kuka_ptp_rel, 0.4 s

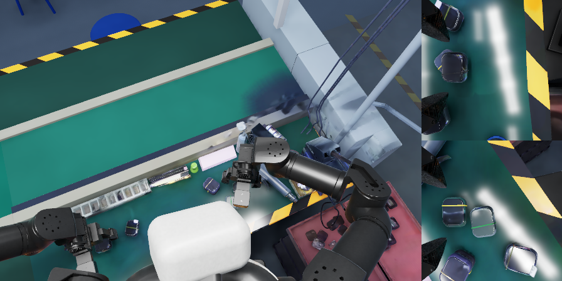R joints -63 -45 85 -100 30 -21 76, 386 -147 46, 0 0 -100, 20 98 1, 78. L joints 22 110 -23 -136 -39 -7 -43, 205 336 62, 0 0 -100, -28 96 0, 78. Camera 25 -20 1227, 42 -2 -91, -5 -100 0

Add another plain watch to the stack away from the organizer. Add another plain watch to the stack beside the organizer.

R: PTP_REL {A1 1.31, A2 1.60, A3 1.17, A4 3.41, A5 2.41, A6 -0.61, A7 -2.86}
R: GRIP(74.1)
L: PTP_REL {A1 6.84, A2 -6.65, A3 6.13, A4 4.01, A5 -4.56, A6 -2.98, A7 -2.21}
L: GRIP(74.2)
